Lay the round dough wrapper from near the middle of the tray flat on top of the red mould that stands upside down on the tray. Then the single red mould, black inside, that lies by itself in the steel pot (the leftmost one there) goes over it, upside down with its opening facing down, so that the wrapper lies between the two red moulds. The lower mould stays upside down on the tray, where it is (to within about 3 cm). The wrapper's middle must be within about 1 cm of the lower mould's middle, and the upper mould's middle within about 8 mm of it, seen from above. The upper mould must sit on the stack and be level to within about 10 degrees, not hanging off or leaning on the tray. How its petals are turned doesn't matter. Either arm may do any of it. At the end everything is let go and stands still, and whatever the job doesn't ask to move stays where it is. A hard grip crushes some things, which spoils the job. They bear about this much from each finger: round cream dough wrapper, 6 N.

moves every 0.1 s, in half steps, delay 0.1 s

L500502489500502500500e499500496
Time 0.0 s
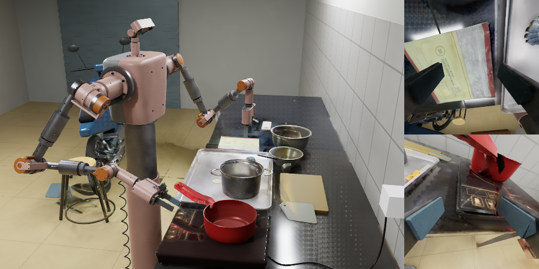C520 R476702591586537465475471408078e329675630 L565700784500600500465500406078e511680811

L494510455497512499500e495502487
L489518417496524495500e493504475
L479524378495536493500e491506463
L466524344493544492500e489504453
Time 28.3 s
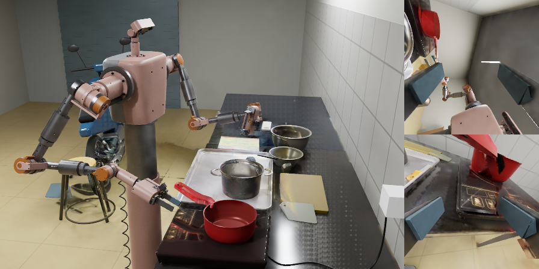C520 R476702591586537465475471408078e329675630 L549648688467473410524405520078e499682785

hold
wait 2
R509502524500492504500
R517506551499486509500
R524504566498482511500
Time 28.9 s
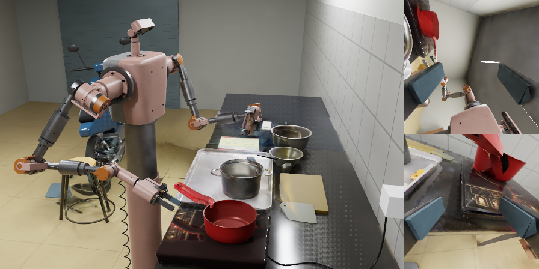C520 R477703594586539468478471407078e330676628 L549648688467473410524405520078e498682785

R526504569498480511500
R527504567499480509500
R529504566500480511500
R531502567499478513500
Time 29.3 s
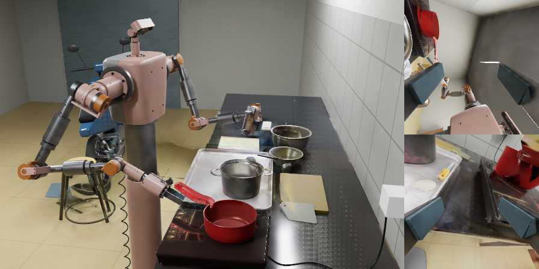C520 R482705610586547481496469405078e336679622 L549648688467473410524405520078e498682785

R531498561498478511500
R534494558499478513500e564534477
R540492558499476515500e583540476
R535490543502482510500
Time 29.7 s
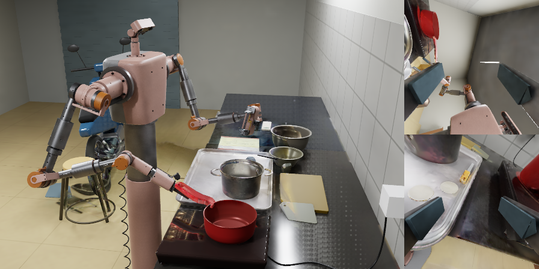C520 R489705622583556495516468407078e349685615 L549648688467473410524405520078e498682785

R537484536499480513500
R545478541496474518500
R553468540497470520500
R556462531496472518500
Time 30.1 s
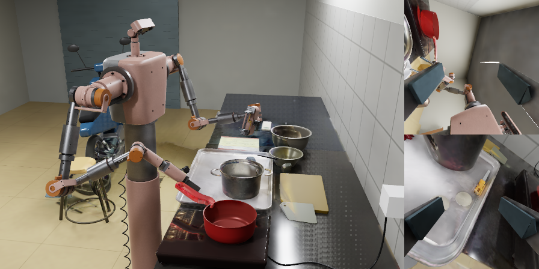C520 R497701630574567508536470412078e372691608 L549648688467473410524405520078e498682785

R560454529497472520500
R562452528497472520500
R563452528496474518500
R560458529496476518500
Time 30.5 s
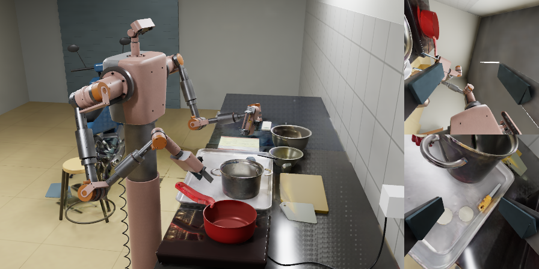C520 R508693636560578519557475422078e404690603 L549648688467473410524405520078e498682785

R545468524499482513500
R548472525498484511500
R554472531497484514500
R559470532497482516500
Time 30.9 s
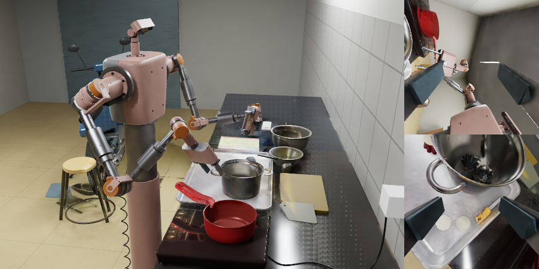C520 R517689641550583524568480429078e425685602 L549648688467473410524405520078e498682785

R559476532497484514500
R562480535497486514500
R561482537497484514500
R559488538496486512500
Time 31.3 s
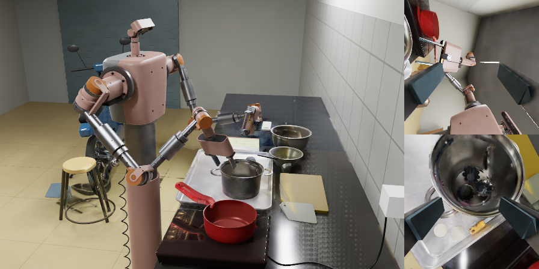C520 R530684648536589528578487439078e446673607 L549648688467473410524405520078e498682785

R561494539496486512500
R561496539496486512500
R551516534497490510500
R544536533497492510500
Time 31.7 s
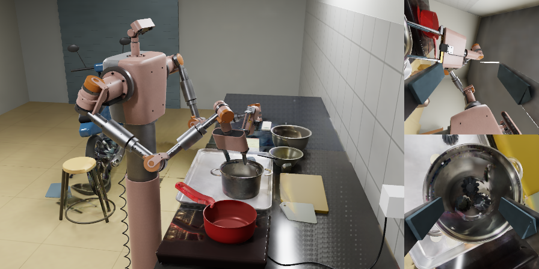C520 R543684656527592528585492447078e459664613 L549648688467473410524405520078e498682785

R536542529497492510500e525482538
R519526517498496505500e512492527
R508524510
R504532505
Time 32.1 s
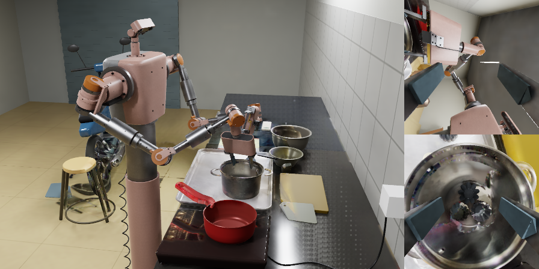C520 R547690660522593528587494450078e462661618 L549648688467473410524405520078e498682785

R502532506
R501528504
R501522502
R501518502
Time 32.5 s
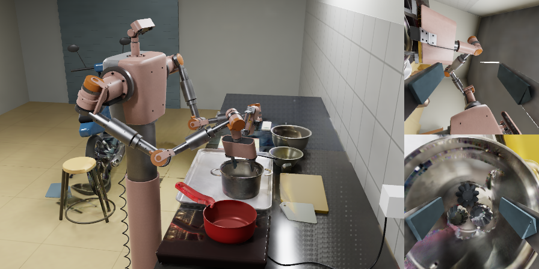C520 R548696661522593528586494450078e461663619 L549648688467473410524405520078e498682785

R501514502
R501514502
R501514502
R501514502
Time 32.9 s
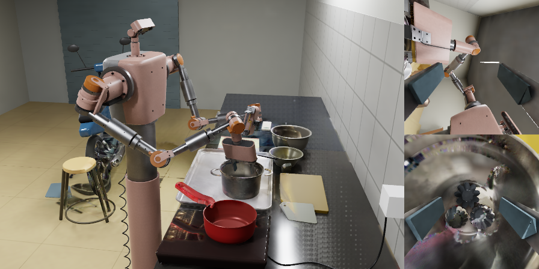C520 R548698661522594528586494450078e461664619 L549648688467473410524405520078e498682785

R501510502
R500504500
hold
hold
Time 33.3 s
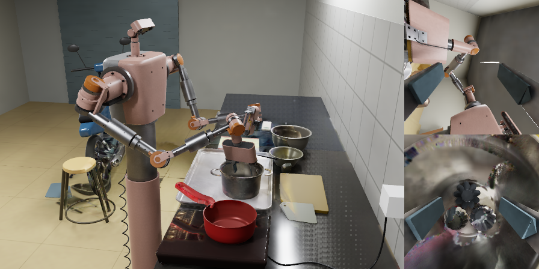C520 R548700661522594528586495450078e460664619 L549648688467473410524405520078e498682785

hold
R500514506500490500500
R500526511498482501500
R501540515497478503500
R502546518497476503500
R500536513499484503500
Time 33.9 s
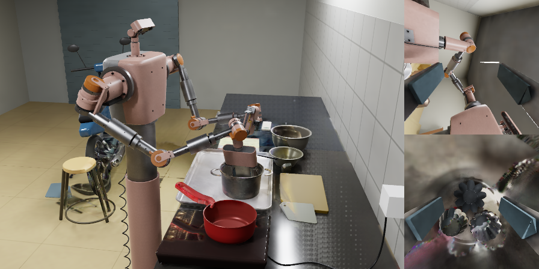C520 R548709663516594529593495465078e461664620 L549648688467473410524405520078e498682785

R501528508500492500500
R500528506
R500526506500496500500
R500518504
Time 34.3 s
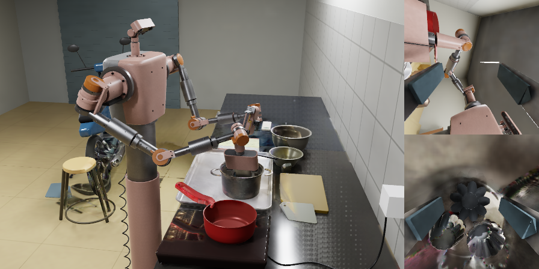C520 R549713665515594529595494469078e461664622 L549648688467473410524405520078e498682785

R501514502
R501514502
R501514502
R499510503498498501500
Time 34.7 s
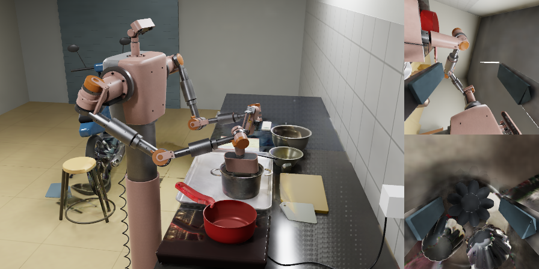C520 R549716665515594529595494470078e461664622 L549648688467473410524405520078e498682785

R501508502
R501510502
R500510500
R500504500500500500495
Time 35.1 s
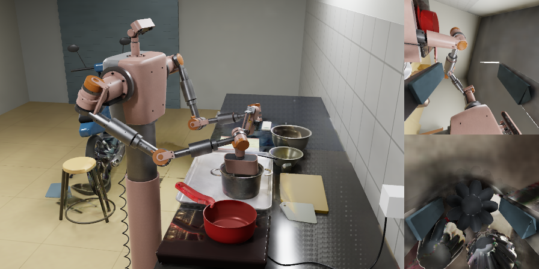C520 R549718666514595529595495471078e461665623 L549648688467473410524405520078e498682785

R500500500500500500495
R500500500500500500494
R500500500500500500494
R500500500500500500494
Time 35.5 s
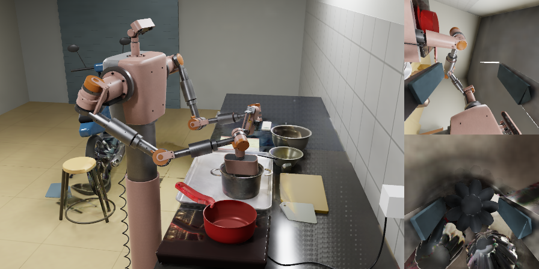C520 R549718666514595529595495471070e461665623 L549648688467473410525405520078e498682785

R501500502500500500494
R500500500500500500494
R500500500500500500494
R500500500500500500494
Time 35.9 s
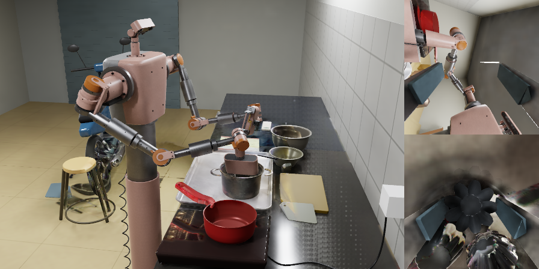C520 R549718666514595529595495471065e461665623 L549648688467473410525405520078e498682785

R500500500500500500495
R500500500500500500495
R500500500500500500507
hold
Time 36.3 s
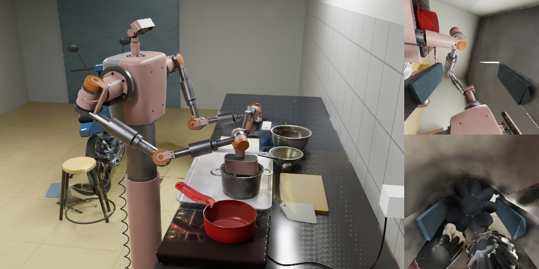C520 R549718666514595529595495471064e461665623 L549648688467473410525405520078e498682785

hold
hold
R499472496
R497444492
R497414491504500499500
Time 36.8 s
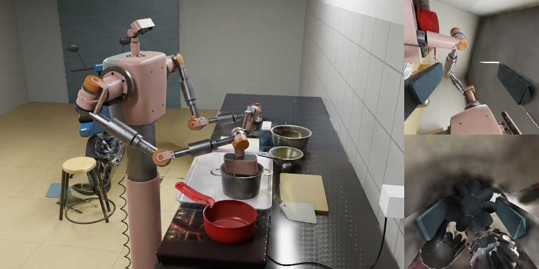C520 R548716666513595529596495471064e461664622 L549648688467473410525405520078e498682785

R496392489508500497500
R498386494517500494500
R499384498526502490500
R499390503532502488500
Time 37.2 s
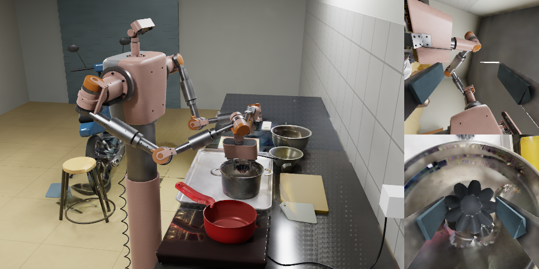C520 R547691665517590540595495470064e463661618 L549648688467473410525405520078e498682785

R500398504536502487500
R496408508538502488500
R495416510538502488500
R494428513536502489500
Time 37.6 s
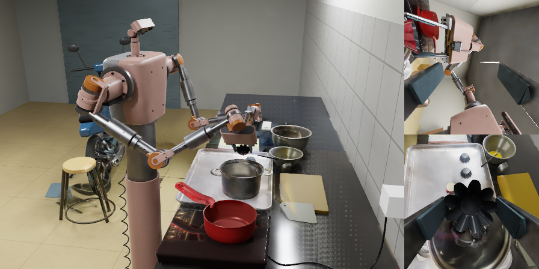C520 R547671667525575562595495468064e461662616 L549648688467473410525405520078e498682785

R494434513536502489500
R495442515538502488500
R495448517538502486500
R494456519538502488500
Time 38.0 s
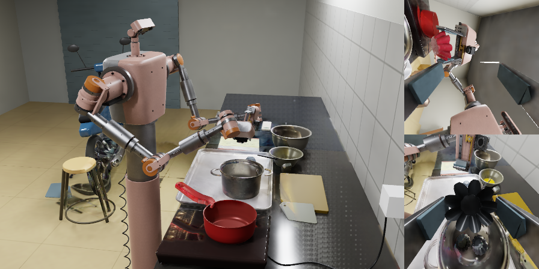C520 R546659669532553578594495465064e456667618 L549648688467473410525405520078e498682785

R494460519538502488500
R497466520538502488500
R497468520536502489500
R498472522539502490500e467532521
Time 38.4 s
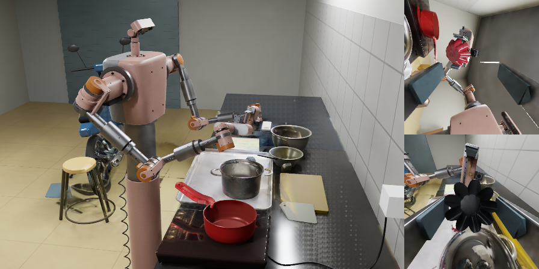C520 R545651674537527589593496463064e450674623 L549648688467473410525405520078e498682785

R499476522538502488500e465530519
R501480521536502489500
R504482522537502491500
R501488515521500494500
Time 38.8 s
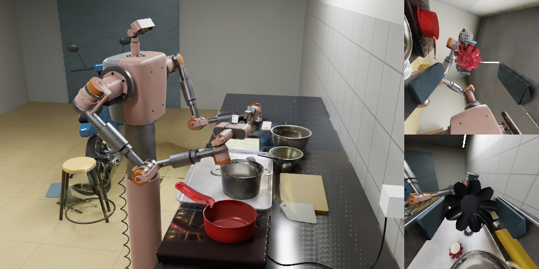C520 R545645678539499592592497461064e445679629 L549648688467473410525405520078e498682785

R501496504508500499500e493504498
Re497502491
hold
hold
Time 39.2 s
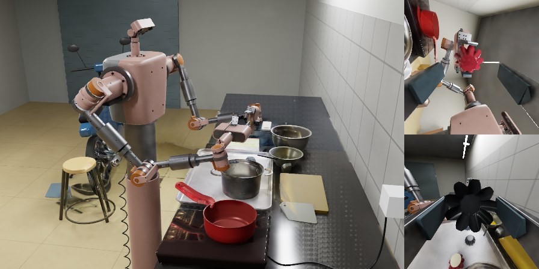C520 R545645679539495592592499461064e443680631 L549648688467473410525405520078e498682785

hold
R509504520
R518506536501500502500
R514504533
R512504526e501498487
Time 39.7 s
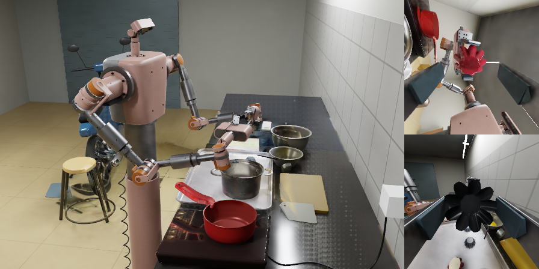C520 R548646684539495592592500461064e444680632 L549648688467473410525405520078e498682785

R511504524501500502500e501500480
R506508523
R506506517
R505504513
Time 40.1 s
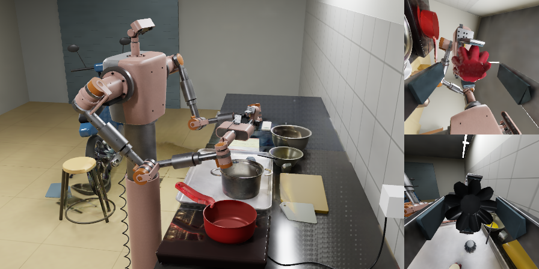C520 R549647688539495592592500461064e444680631 L549648688467473410525405520078e498682785

R504502511e501500480
R504502511e500500477
R502506512
R504506511
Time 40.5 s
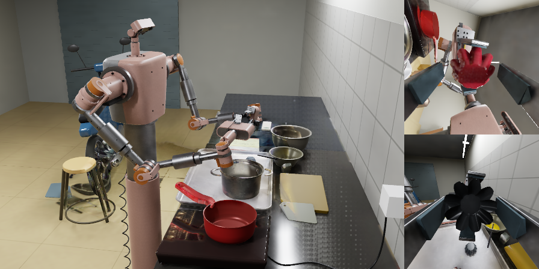C520 R550647690539495592592500461064e445680630 L549648688467473410525405520078e498682785

R503502508
Re501498487
Re501500485
hold
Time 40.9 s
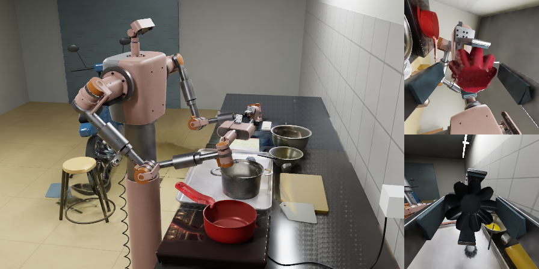C520 R550648692539495592592500461064e445680629 L549648688467473410525405520078e498682785

hold
L500500500500500500495
L500500500500500500495
L500500500500500500494
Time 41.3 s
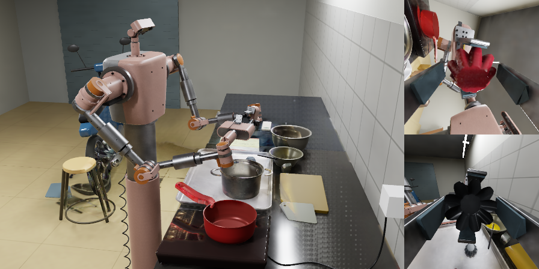C520 R551648692539495592592500461064e445680628 L549648688467473410525405520074e498682785

L500500500500500500494
L500500500500500500494
L500500500500500500494
L500500500500500500494
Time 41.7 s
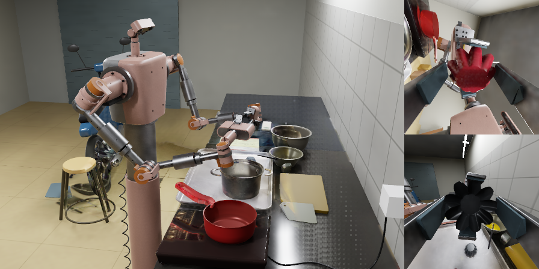C520 R551648691539495592592500461064e445680628 L549648688467472410525405520064e498682785

L500500500500500500494
L500500500500500500495
L500500500500500500495
L500500500500500500507
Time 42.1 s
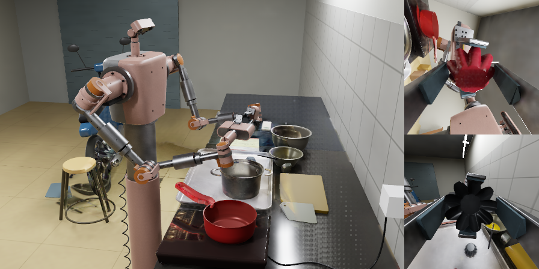C520 R551648691539495592592500461064e445680628 L549648688467472410525405520063e498682785

hold
hold
hold
R501500502500500500514
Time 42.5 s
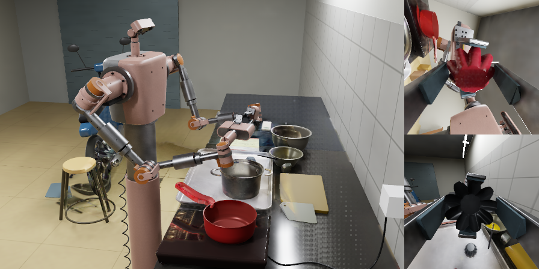C520 R551648691539495592592500461064e445680628 L549648688467472410525405520063e498682785

R500500500500500500514
R500500500498500501505
hold
hold
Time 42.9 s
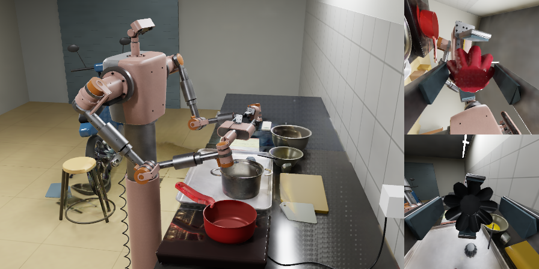C520 R551648691539495592592500461078e445679627 L549648688467472410525405520063e498682785

hold
R492490473
R484480446
R483474432
R490484457
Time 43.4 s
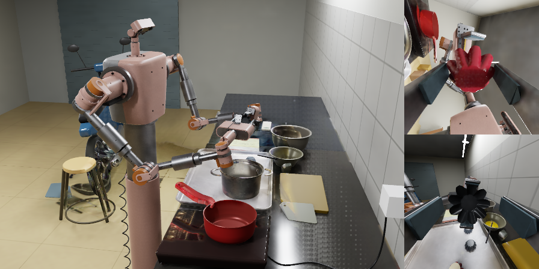C520 R548645683539496592592501461078e444679623 L549648688467472410525405520063e498682785

R493480458
R490472444
R491468440e502488452
R495478457e501490463
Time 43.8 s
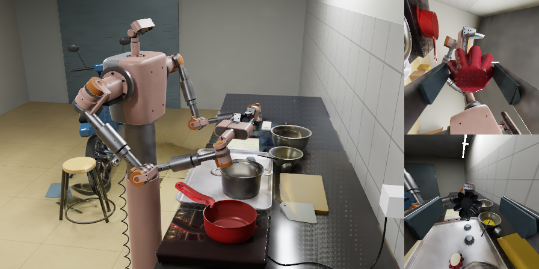C520 R547640673539495592592501461078e444678617 L549648688467472410525405520063e498682785

R496484465
R496484465
R496484472
R497486475
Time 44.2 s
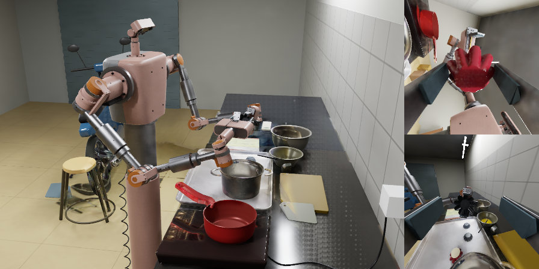C520 R546637666539496592592501461078e445676612 L549648688467472410525405520063e498682785

R497488480
R498490484
R499492485
R498494488
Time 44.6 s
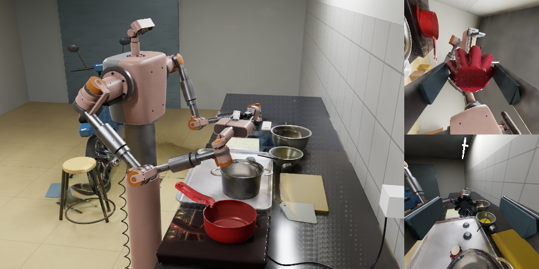C520 R545634663539496592592500461078e445675610 L549648688467472410525405520063e498682785

R498494490
R498494490
R498494490
R500496494
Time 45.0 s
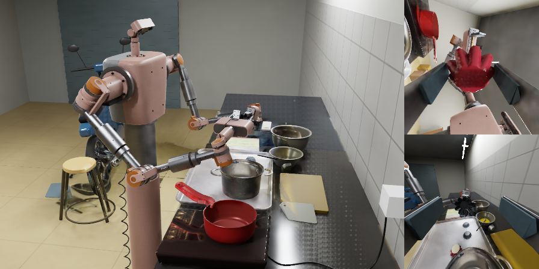C520 R545633661539496592592500461078e445675608 L549648688467472410525405520063e498682785

hold
hold
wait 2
L492502495503502497500e504498500
L472512483509508488500e513494500
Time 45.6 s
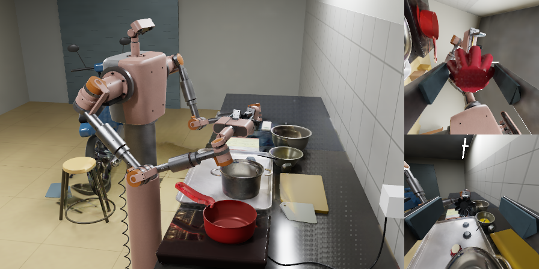C520 R545633661539496592592500461078e445675608 L549648688467473409524405520063e499681785

L448526468517518477500e522488496
L425542459526524465500e532480495
L411558460532530454500e538476494
L405578469538536446500e545470494
